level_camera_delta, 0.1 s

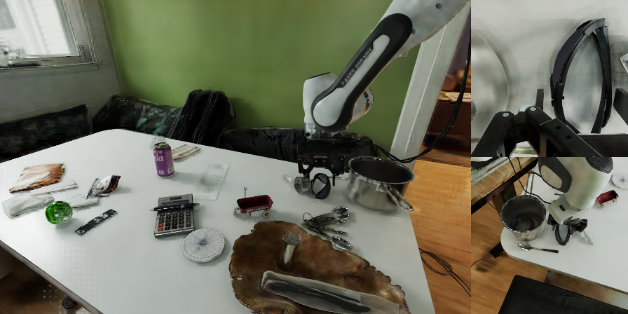R 279 411 655, 14 99 -7, -92 15 35, 74. Camera 434, -1 43 90, 100 2 0

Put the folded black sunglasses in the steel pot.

R500504505501500499501
